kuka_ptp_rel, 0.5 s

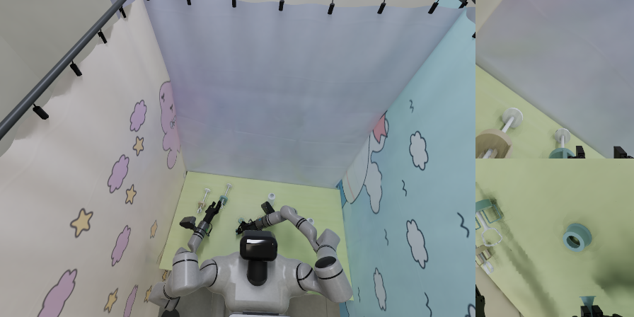R joints 35 114 -122 -59 -88 -58 -135, 253 75 56, -12 76 -64, -60 -57 -56, 6. L joints 18 -109 117 74 7 28 -65, 389 204 115, 92 -34 -21, -12 -75 65, 40. Camera -91 44 1321, 55 3 -84, 4 -100 -2

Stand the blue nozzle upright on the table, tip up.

R: PTP_REL {A1 -3.95, A2 1.67, A3 2.42, A4 9.29, A5 8.73, A6 -5.11, A7 22.46}
R: GRIP(0.0)
